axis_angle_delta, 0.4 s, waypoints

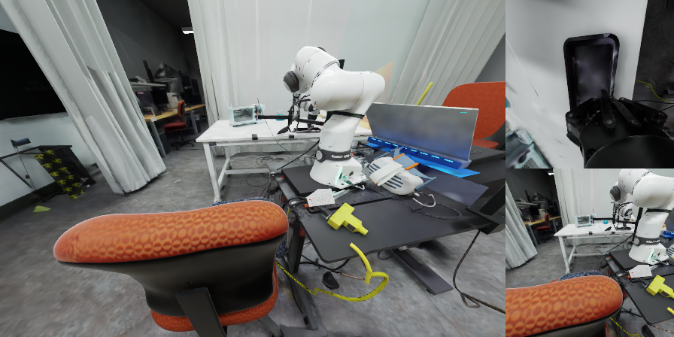R 720 -319 28, 37 -8 -92, -90 23 -38, 0. Camera -469 408 364, 87 -14 -48, -19 -98 -5

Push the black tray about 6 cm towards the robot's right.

position: -0.6 -0.4 -0.2; rotation: -0.88 -0.42 0.22 1.1
